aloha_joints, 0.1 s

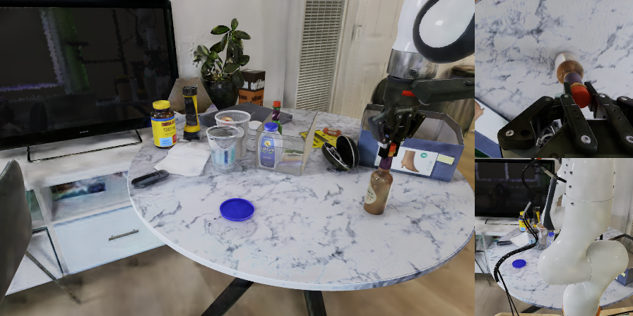R joints 5 -2 -13 -156 -1 157 13, 401 -52 167, 0 0 -100, 35 94 0, 23. Camera 152 596 460, 69 -56 -46, -63 -77 1
[0.094, -0.030, -0.226, -2.725, -0.022, 2.741, 0.232, 0.26]

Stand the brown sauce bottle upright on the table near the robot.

[0.093, -0.038, -0.226, -2.731, -0.025, 2.740, 0.234, 0.59]
